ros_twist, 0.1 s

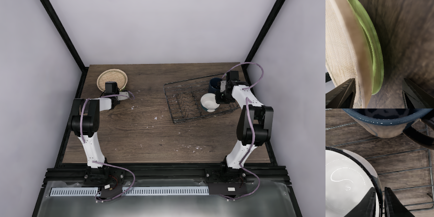R 397 -325 87, 33 6 -94, 5 -100 -5, 8. L 494 318 30, 70 21 -68, -66 -17 -74, 49. Camera -170 -4 958, 51 1 -86, -1 -100 -1

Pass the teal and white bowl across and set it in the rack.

right_twist: {linear: {x: -0.003, y: 0.000, z: 0.004}, angular: {x: 0.00, y: 0.02, z: -0.02}}
right_gripper: {position: 0.000}
left_twist: {linear: {x: -0.011, y: -0.002, z: -0.020}, angular: {x: -0.04, y: 0.00, z: 0.00}}
left_gripper: {position: 0.031}
